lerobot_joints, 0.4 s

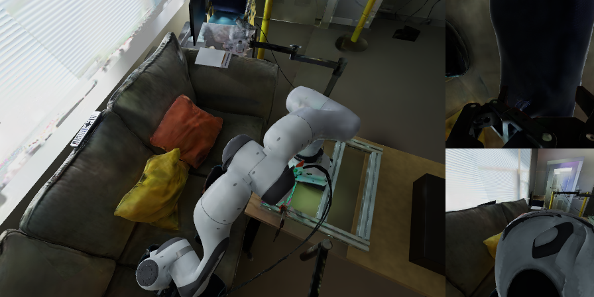R joints 72 70 -8 -71 9 137 63, 278 638 350, -1 -8 -100, -1 100 -8, 90. Camera 49 629 1448, 26 -49 -83, -89 -45 -1
{"j1.pos": 72.4, "j2.pos": 70.5, "j3.pos": -7.7, "j4.pos": -70.7, "j5.pos": 9.4, "j6.pos": 137.1, "j7.pos": 63.0, "grip.pos": 100}

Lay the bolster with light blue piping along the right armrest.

{"j1.pos": 72.8, "j2.pos": 80.8, "j3.pos": -7.9, "j4.pos": -58.4, "j5.pos": 9.1, "j6.pos": 135.2, "j7.pos": 65.7, "grip.pos": 100}
